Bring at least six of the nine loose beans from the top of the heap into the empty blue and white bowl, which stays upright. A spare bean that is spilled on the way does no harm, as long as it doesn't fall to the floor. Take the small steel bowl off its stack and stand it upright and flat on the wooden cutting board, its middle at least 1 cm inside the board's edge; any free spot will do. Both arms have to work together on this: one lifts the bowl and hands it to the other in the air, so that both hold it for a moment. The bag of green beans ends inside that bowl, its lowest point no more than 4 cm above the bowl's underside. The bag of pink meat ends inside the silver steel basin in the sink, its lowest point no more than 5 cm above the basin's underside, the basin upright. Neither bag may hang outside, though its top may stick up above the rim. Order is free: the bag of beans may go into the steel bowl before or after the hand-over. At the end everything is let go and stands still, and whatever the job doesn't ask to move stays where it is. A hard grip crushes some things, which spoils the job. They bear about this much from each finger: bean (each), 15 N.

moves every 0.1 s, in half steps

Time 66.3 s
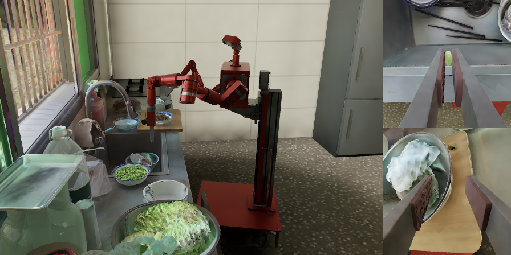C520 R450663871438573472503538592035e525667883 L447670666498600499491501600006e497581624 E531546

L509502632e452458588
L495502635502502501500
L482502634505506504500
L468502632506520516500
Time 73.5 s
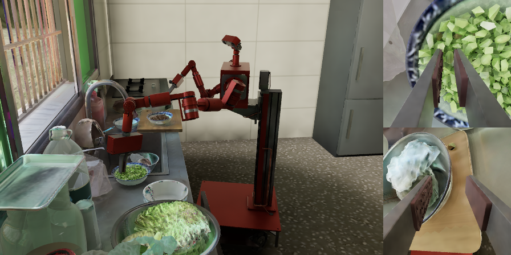C520 R450663872438573472503538592035e525667883 L419682596485598491565517574009e496600617 E531546

hold
hold
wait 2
L500482500
L500464500
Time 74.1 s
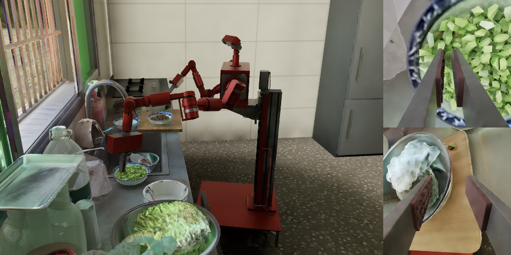C520 R450663872438573472503538592035e525667883 L419680596485598491565517574007e496599618 E531546

L497456501
L497458501
L500476500
L500492500
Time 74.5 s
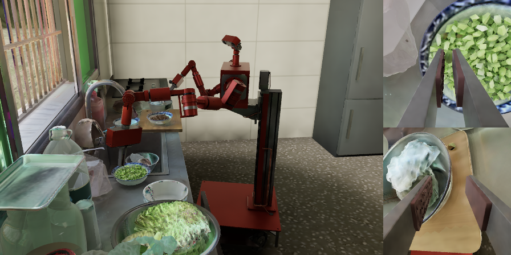C520 R450663872438573472503538592035e525667883 L418674596484598491565517574007e496596618 E531546

hold
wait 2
L504492526502494501500
L510486554503486499500
L517480583503480497500
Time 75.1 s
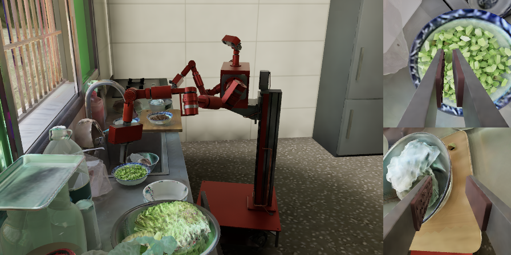C520 R450663872438573472503538592035e525667883 L420672604486599491559515579007e498594617 E531546

L524478603506476496500
L533482616506474496500
L541490624506470496500
L545496624506470496500
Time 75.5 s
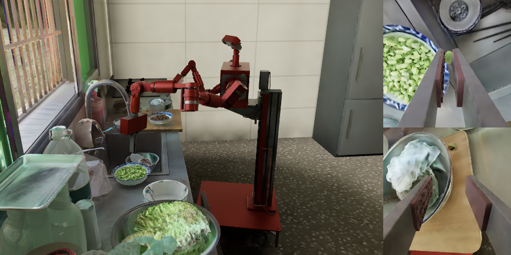C520 R450663872438573472503538592035e525667883 L428669629491599493539510591007e499589618 E531546

L547500624506472496500
L549500625504472495500
L549502625504472495500
L549502625506472496500
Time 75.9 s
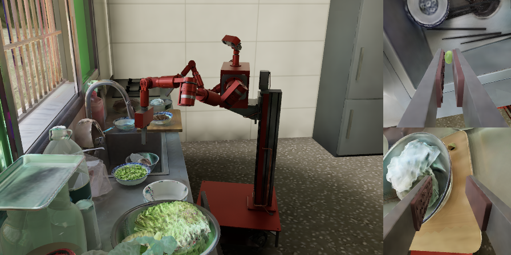C520 R450663871438573472503538592035e525667883 L437670652495600495520506598007e497584621 E531546

L547502624506470496500
L537502629506470496500
L526502633506470496500
L509502632506484502500
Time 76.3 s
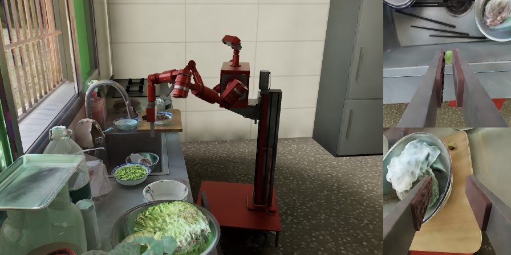C520 R450663871438573472503538592035e525667883 L445670683498600499495500600007e490578635 E531546

L497502631507496509500
L477500631508514517500
L461500627505528524500e475484579
L447500625506530527500e476492581
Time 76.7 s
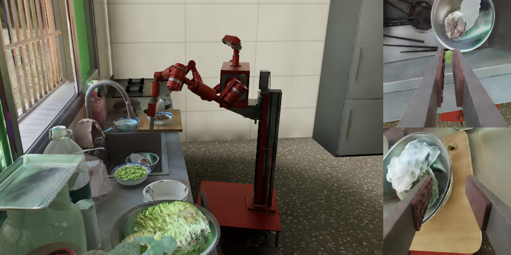C520 R450663871438573472503538592035e525667883 L439670711484599506507495600007e484575652 E531546

L440500620507530525500
L437500619505530524500
L435500618505530524500
L434502620507530525500
